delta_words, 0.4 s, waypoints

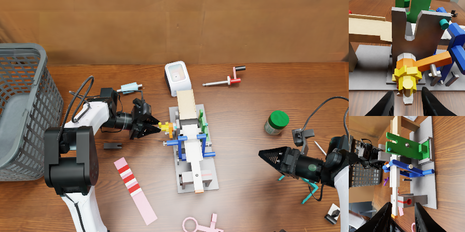R 252 666 233, -76 46 46, 54 84 3, 26. L -71 755 372, 92 40 3, 10 -16 -98, 30. Camera 866, -1 88 48, 100 1 0

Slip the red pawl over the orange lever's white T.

R right 0 tipaway 0 open 1 L right 1 up 7 away 1 tipaway 1 tipright 1 open 1
